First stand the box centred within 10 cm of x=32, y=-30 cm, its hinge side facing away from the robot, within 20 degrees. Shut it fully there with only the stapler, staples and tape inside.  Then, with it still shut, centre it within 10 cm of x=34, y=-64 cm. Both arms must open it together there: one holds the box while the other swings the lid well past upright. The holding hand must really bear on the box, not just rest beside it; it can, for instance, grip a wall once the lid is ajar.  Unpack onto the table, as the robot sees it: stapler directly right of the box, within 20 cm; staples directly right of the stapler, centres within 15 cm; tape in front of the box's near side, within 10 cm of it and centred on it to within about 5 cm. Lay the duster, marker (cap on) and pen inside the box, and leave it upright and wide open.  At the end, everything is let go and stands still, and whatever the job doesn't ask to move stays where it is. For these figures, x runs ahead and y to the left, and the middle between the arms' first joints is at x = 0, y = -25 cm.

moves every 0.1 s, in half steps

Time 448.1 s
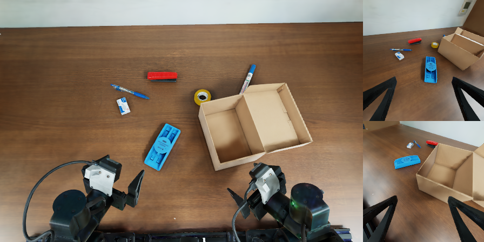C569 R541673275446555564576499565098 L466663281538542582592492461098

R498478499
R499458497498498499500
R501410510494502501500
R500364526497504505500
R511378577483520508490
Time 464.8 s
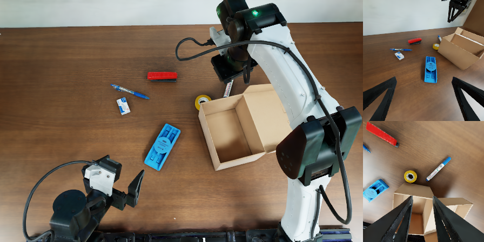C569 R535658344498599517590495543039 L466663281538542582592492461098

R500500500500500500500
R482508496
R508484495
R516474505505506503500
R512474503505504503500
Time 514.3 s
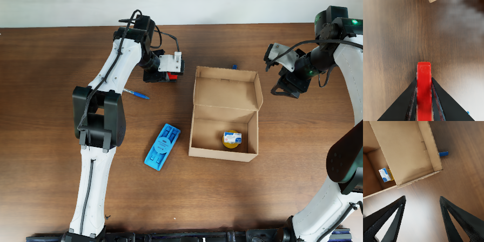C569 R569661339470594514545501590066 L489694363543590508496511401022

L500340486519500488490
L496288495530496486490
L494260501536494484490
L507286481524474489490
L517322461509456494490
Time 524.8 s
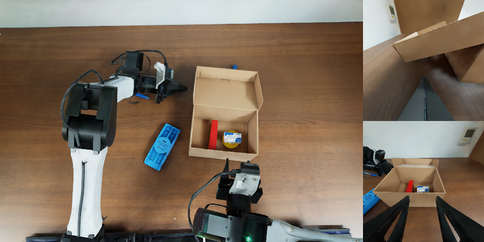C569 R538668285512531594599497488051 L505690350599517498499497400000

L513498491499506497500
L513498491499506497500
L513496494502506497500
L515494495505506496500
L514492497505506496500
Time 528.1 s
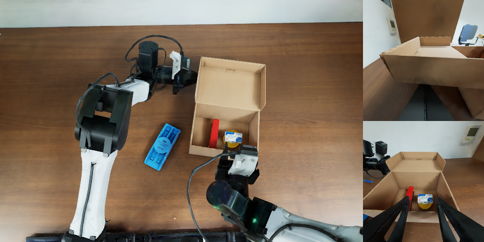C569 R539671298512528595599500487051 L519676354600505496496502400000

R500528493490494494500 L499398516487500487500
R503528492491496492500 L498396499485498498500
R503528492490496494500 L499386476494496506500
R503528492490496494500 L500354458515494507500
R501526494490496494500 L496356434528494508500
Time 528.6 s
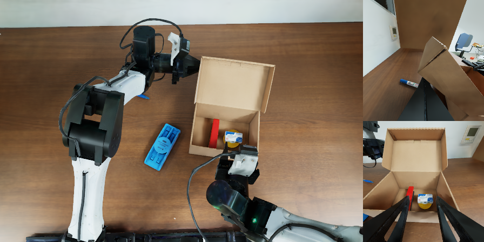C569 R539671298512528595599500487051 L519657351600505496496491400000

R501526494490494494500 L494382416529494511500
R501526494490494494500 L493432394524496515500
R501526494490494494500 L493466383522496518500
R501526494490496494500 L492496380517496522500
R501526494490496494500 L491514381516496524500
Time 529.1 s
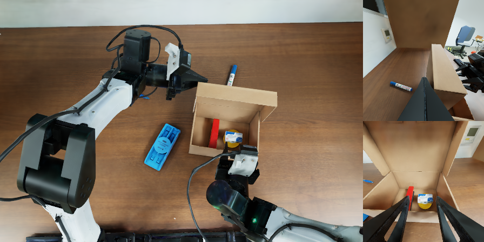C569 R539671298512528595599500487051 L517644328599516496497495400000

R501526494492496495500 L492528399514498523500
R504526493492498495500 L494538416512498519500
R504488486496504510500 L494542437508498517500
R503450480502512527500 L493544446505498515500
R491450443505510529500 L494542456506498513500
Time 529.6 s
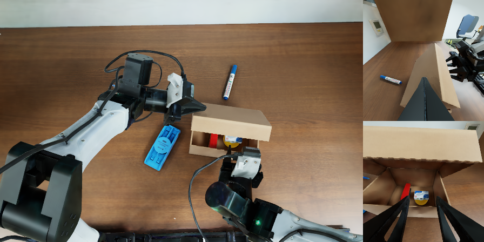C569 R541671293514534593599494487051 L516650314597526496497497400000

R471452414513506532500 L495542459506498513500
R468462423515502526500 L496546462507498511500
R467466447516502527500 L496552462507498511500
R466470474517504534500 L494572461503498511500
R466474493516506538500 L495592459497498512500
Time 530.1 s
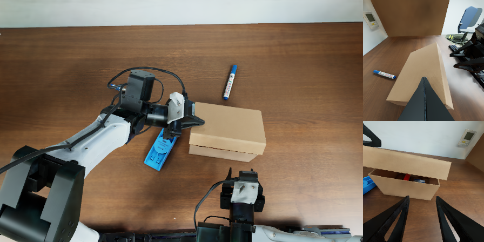C569 R541670280514535593599486490051 L515659307595531497497500400000

R473472502513504532500 L493590465495498508500
R476474504512502519500 L495588471490498508500
R476474504510500514500 L491570480490498505500
R476474504510498511500 L490550486491498504500
R477478502508498510500 L490534489493498503500
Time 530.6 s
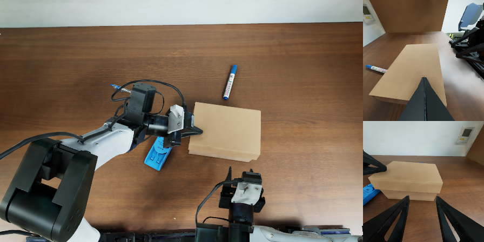C569 R540669280514532594599494487051 L515668305595531497497499400000

R478482501505498508500 L491528487493500503500
R481486500503498507500 L492526486493500503500
R481490500502498508500 L494526487493500503500
R481492500500498507500 L494526487493500503500
R482494498500498507500 L492526486493500503500
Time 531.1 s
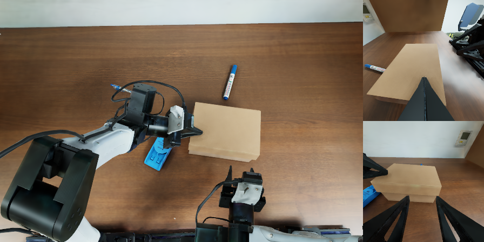C569 R540668281514530594599494487051 L515670304595532496497498400000

R482494498499498506500 L493520489
R482494498499498506500 L497510493
R482494498499498506500 L496510495
R484494499499498506500 L498510496
R484494499499498506500 L497510498
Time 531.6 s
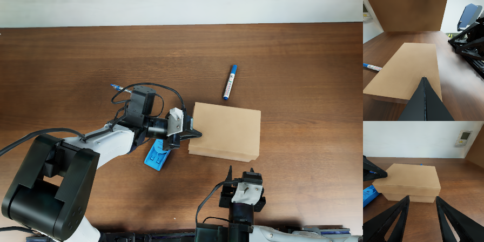C569 R540668281514530594599494487051 L515670303595531496496498400000

R484494499500498507500 L497510498
R484494499500498507500 L497508498
R484494499499498506500 L498508499
R484494499499498506500 L498508499
R484494499500498507500 L498508499
R487476501500498507500 L493488503499498502514
R491458506500498507500 L489468507499500502508
R526454538500494507500 L467456531502506501530
R500500500500500500500 L500500500500500500525
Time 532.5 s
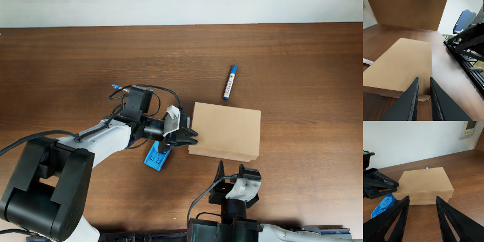C569 R533663282508531595598515487051 L512670301594533490495485401020

R500500500500500500500 L500500500500500500514
R497542498 L504502482486502503500
R526522507499508509500 L503496488486502503500
R548528506497508489500 L504498498
R551532506495508485500 L504498500
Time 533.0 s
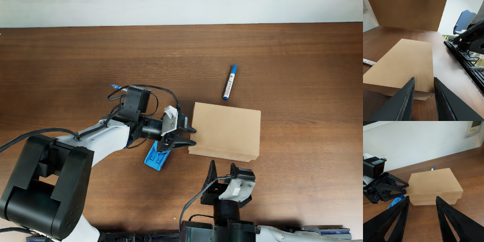C569 R527659282503530595597521490051 L511670301594532491495487401034

R551532506496508483500 L504498500
R550532503496506483500 L504498500
R546530503496506483500 L504498500
R542530500495504485500 L504498500
R529524499497502489500 L504498500
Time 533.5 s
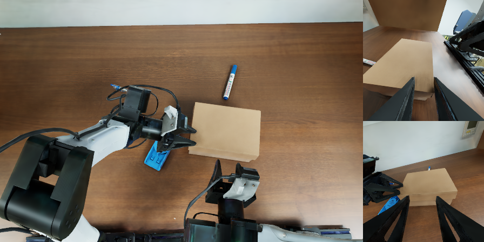C569 R530661283506530595597518488051 L511670301594532491495487401034

R517516499497500493500 L504498500
R508508498 L504498500
R503504499 L504498500
L504498500
L504498500
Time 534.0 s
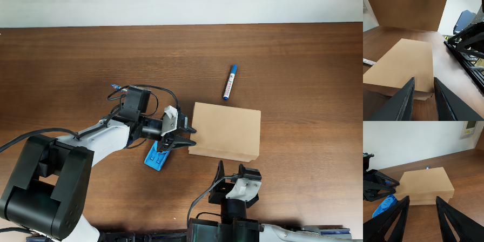C569 R533663282507531595598516487051 L511670301594532491495487401034

L504498500
L504498500
L504498500
R504498505494502499500 L502480504
R506498509488502500500 L500464507
R520492522477506500500 L477450545512506500518
R528488531466508498500 L456438586526510495518
R533484549461500499500 L455474606546514486516
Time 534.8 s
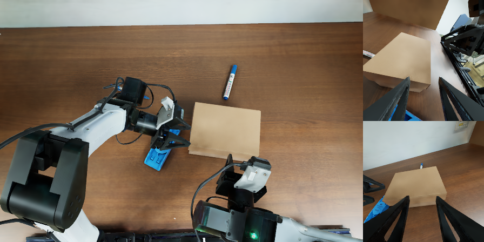C569 R540662287516542589596516476051 L506669305592536485495474404053

R527478559456490503500 L466514599557516481508
R529478570467472500500 L488552556547514482500
R525482577479456496500 L501564536538510484500
R538490571497442482500 L506542525527506486500
R552510561507436466500 L504530512515504488500
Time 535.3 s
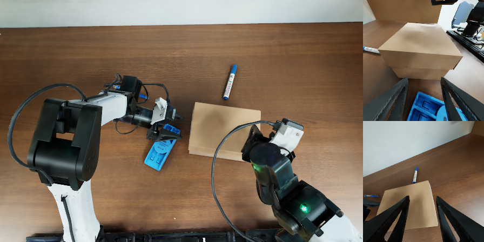C569 R555656304511550586594522475051 L502684312592536485488491401059

R562518541512434451500 L504510512512502489500
R564514530516436444500 L505498515512502489500
R563514509513440442500 L505486515509500489500
R561512496509444444500 L504480517509500489500
R555518480503448454500 L504476517509500489500
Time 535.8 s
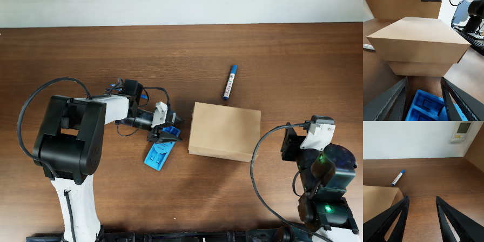C569 R581661307510542590599494491051 L502688312592536485487492401059

R551520471501452465500 L504476517509500489500
R539526456500456481500 L504476517509500489500
R529534445500460496500 L505476515509500489500
R514532440506466509500 L504478517508500491500
R504518444517470515500 L503482514507500493500
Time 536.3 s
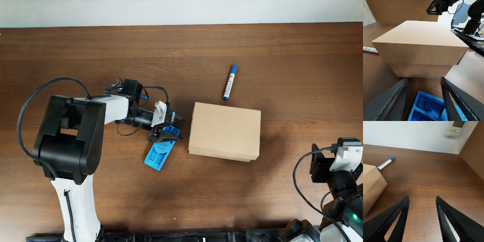C569 R597668296508545589599488497051 L502687312593533485487493401059

R491500457525476516500 L503486511507500497500
R487488468530480516500 L503488511506500499500
R479482480528482512500 L501490510
R480482487522484509500 L502492508
R479482496517486506500 L500494504
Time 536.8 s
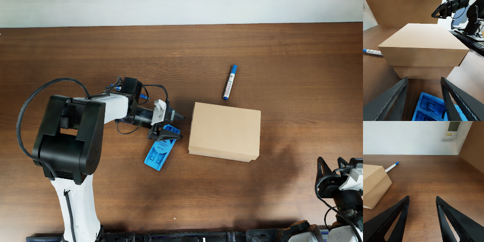C569 R600669288502535594600498498051 L503685314594532486487496401059

R482486503512486503500 L501496503
R483488504511488502500 L499496502
R486492503508490503500
R489492503507492504500
R489492503505494503500
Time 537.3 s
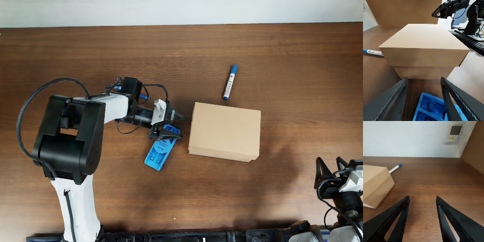C569 R599668288499532595600499502051 L503685314594532486487496401059

R491492504505494503500
R496494502
R497496501
R500496500
R502496501
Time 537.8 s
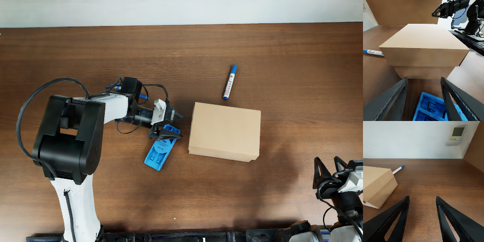C569 R597668288496531595600501504051 L503685314594532486487496401059

R504496500
R504496500
R504496500
R504496500
R503496502
R503496502
R504498500
R503498502
R503498502
R503496502
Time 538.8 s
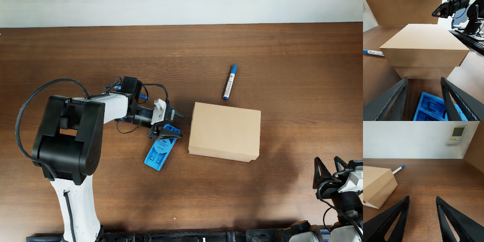C569 R597668288496530595600500504051 L503685314594532486487497401059

R504498500
hold
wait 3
L507502500
L514502500
L533506497
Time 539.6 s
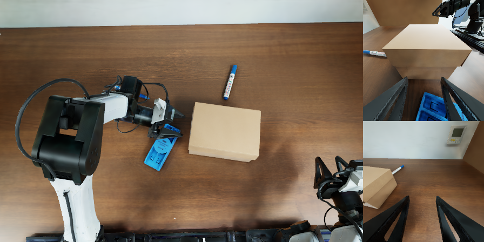C569 R598667288496531595600500504051 L503685316594532488487500401059

L546508491496500500500
L555512476487498501500
L554516466479492503500
L564518465474488505500
L575518462471486505500
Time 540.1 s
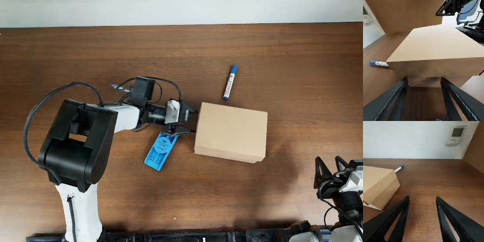C569 R598667288496531595600500504051 L515684317595530494490511401059

L588518461468484506500
L594520462465482507500
L597522466467482508500
L596528470469480509500
L592538473470480510500
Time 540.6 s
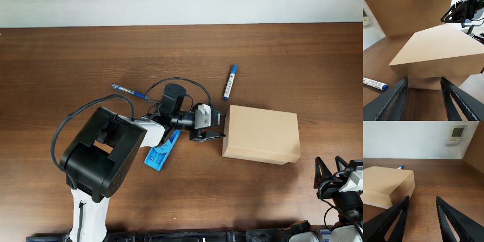C569 R598667288496531595600500504051 L535680313596529499496508400059

L594546478473478509500
L597550485476478509500
L600548491479478508500
L593544494481478507500
L585544496485478505500
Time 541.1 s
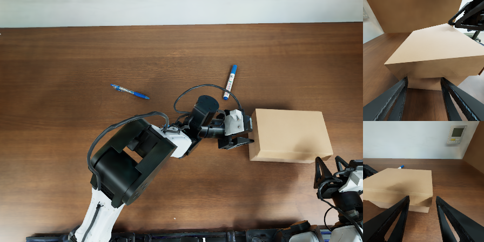C569 R598667288496531595600500504051 L555681310595530505504502400059

L569542498488480504500
L558544498490482505500
L540542499490486505500
L529542499491488506500
L499538494493490503486
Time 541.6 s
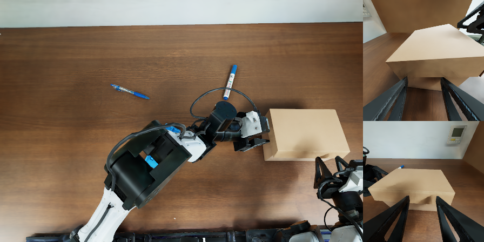C569 R598667288496531595600500504051 L565681310595529511511501401056

L475536491493490500486
L466538448492488497465
L463546404489486498472
L476536376490484496470
L495520360492486495482
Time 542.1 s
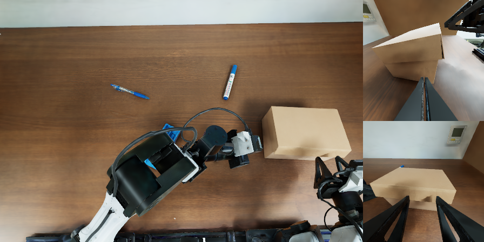C569 R598667288496531595600500504051 L561683296596522516516502401002

L520524381491482492500
L536534405491478492500
L548556461492476495500
L548596502486478503500
L536584529490480505500
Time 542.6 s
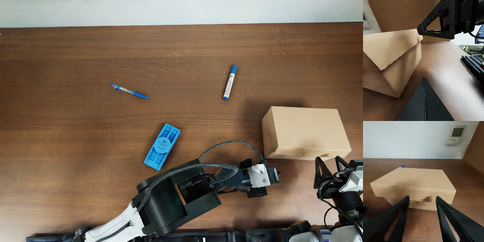C569 R598667288496531595600500504051 L572685281597514520520501402000

L519556531492484502500
L504540517493490503500
L497544505491494506500
L490548501492494509500
L490550501492494509500
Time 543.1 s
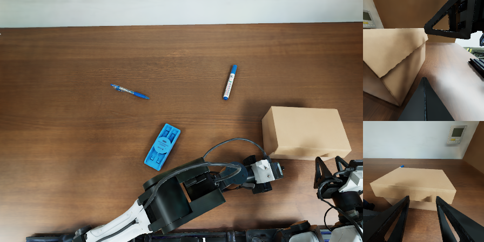C569 R598667288496531595600500504051 L575685284596512524524500403000

L491546499493496507500
L491546499493496507500
L492540497494496506500
L496522500
L498508499
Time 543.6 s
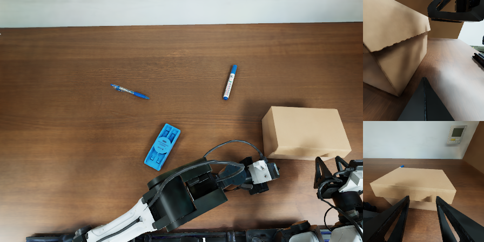C569 R598667288496531595600500504051 L574691284595516526526498404000

hold
hold
hold
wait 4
R511488497484508492500 L495478497
R524474496466514486500 L490456494
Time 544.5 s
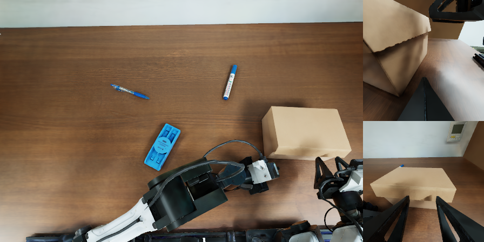C569 R598667287497535594600502502051 L573692284595517526527498404000

R529448495443522486500 L490408494499500502500
R532434490425528491500 L495354497
R532446508419532494500 L508296503507502488500
R536464525419536494500 L511278502511504483500
R523504550418534499500 L478316498509510494514
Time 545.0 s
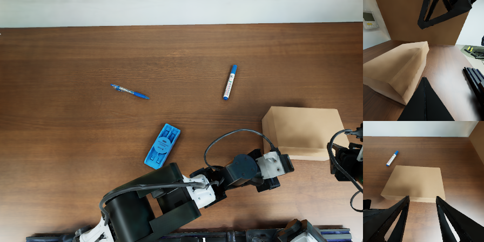C569 R598652294502573569600498500051 L573668284595521525526497403002

R515524566420530495500 L452346498509516501507
R506558551438520494500 L412400509511522505510
R504584528454514495500 L380448522512526507505
R503584502473510495500 L360504524509528515514
R501576498485506498500 L359524518507532519510
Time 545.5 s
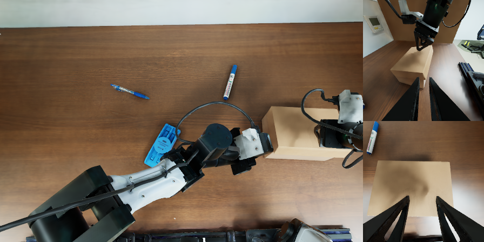C569 R597663305505591541600497496051 L552657292594529519520499402020

R496574483488504500500 L362516513512536515515
R492576479487502501500 L365504512515538510510
R490564478489502503500 L370500520521538508514
R489552479489502503500 L374498528525538506510
R490538478489504503500 L378494537527538503514
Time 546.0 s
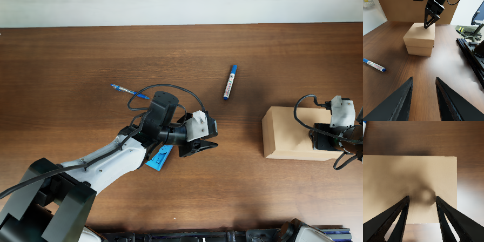C569 R598671305505591540600496495051 L521667301589546505509495400043

R492530479489504503500 L382486549531536500510
R496502483492512502500 L395494548526532500512
R500478486492518502500 L407500543522528499508
R508454491490536505505 L438492535517520496506
R521432504491552506505 L462486531513510494500
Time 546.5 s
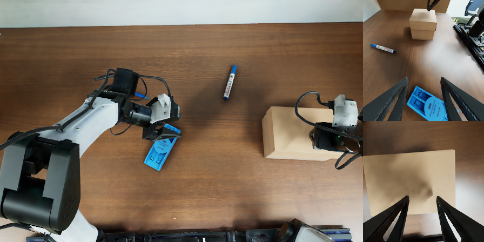C569 R598667303506594535599499485054 L500671311585553496499494400059

R543448506490570513507 L486482515510508492500
R561476505487584520500 L497482505505506492500
R568500500485590524506 L502482501505504492500
R572506498483594523500 L502482501503504492500
R569506498483594520506 L501482498503502492500
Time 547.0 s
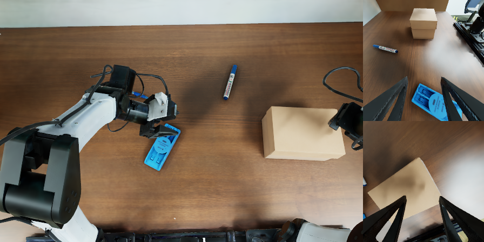C569 R609662306507597522579508440064 L498671312585553495497496400059

R568506500485594517500 L502480501503502492500
R569506498484594514506 L503484499501502494500
R568506497483594513500 L502486501
R569508498483594508505 L502490501
R568510500482594506500 L500494500
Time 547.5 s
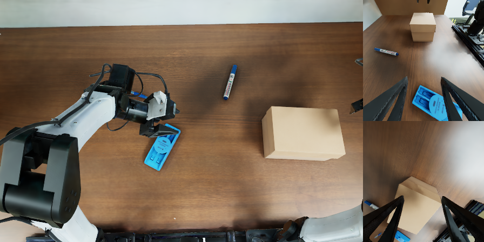C569 R622662309506599509534506406073 L499669312586550495496497400059

R558530501485586505505 L500496500
R551550506488576504500
R515574495487552509500
R489586488488530511500
R479572477489514510500
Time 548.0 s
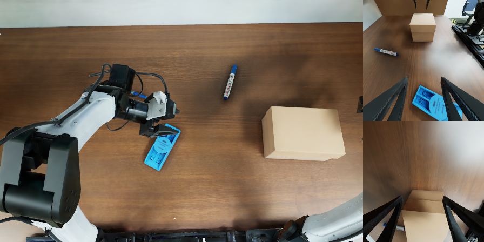C569 R629672312504600502499503400077 L499669312586550495496497400059

R473564467485506512500
R479544473489502510500
R485532479490502508500
R487526483491502506500
R487524483491502506500
R487524483491502506500
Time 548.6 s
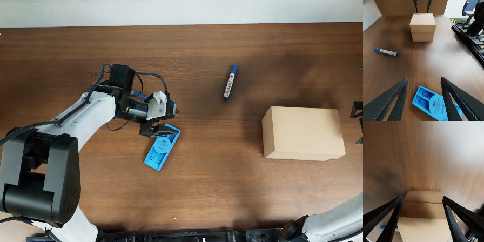C569 R627676310501600501498501400077 L499669312586550495496497400059

R488522481491502506500
R489520484492502505500
R493512489495502504500
R497506493
R498502496
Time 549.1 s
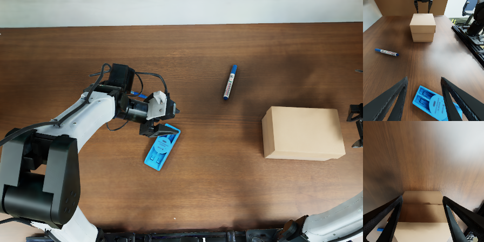C569 R626678308499600497497497400077 L499669312587550495496498400059

hold
hold
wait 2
R493494503502500497500
R486486508
R471484513505500496500
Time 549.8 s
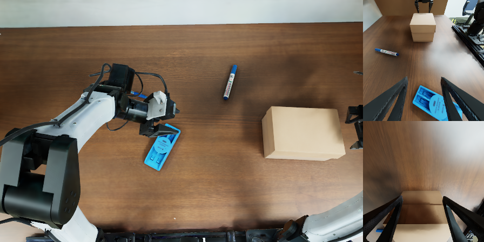C569 R625679307498600496496496400077 L499669312586550495496498400059

R460480520506498494500
R453480518508498495500
R458472518510498492500
R453470515510500492500
R441474515509500494500
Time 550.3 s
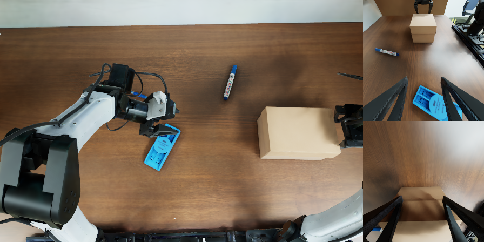C569 R615680308498600495496495400077 L499669312586550495496498400059

R422478515509502494500
R411480515510502495500
R402480514509502496500
R402480514509504496500
R403482515509504496500
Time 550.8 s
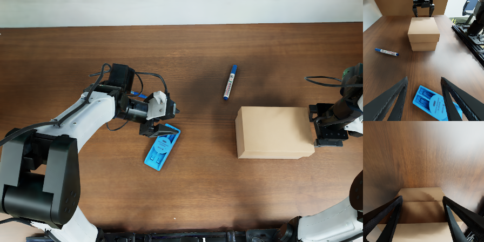C569 R597681309499600495498495400077 L499669312586550495496498400059

R402484514509504496500
R403484512508504498500
R403484512510504499500
R407484513510504499500
R413482512510502499500
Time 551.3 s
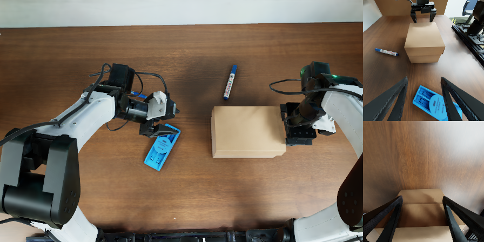C569 R578682310501600494499494400077 L499669312586550495496498400059

R427484511509502501500
R439486511509500501500
R456486510509500501500
R466486509509498501500
R478484510509496501500
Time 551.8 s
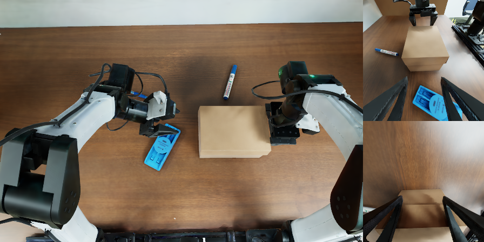C569 R569682310501600495499495400077 L499669312586550495496498400059

R485484509509494501500
R509484508509488496500
R531484507510482492500
R554480503515466491495 L503518495495498504500
R574472502525454487495 L507536488492496509500
